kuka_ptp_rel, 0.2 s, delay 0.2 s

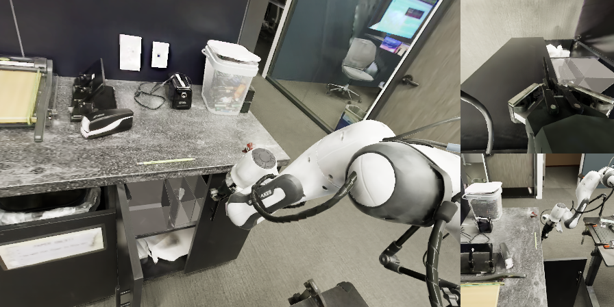R joints -9 62 6 -91 -26 176 16, 752 -10 -146, 41 1 -91, -5 100 -1, 13. Camera 187 360 551, 69 -43 -59, -35 -90 25

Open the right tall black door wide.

PTP_REL {A1 -1.61, A2 -2.10, A3 0.11, A4 -4.92, A5 -1.22, A6 2.69, A7 -1.58}
GRIP(0.0)
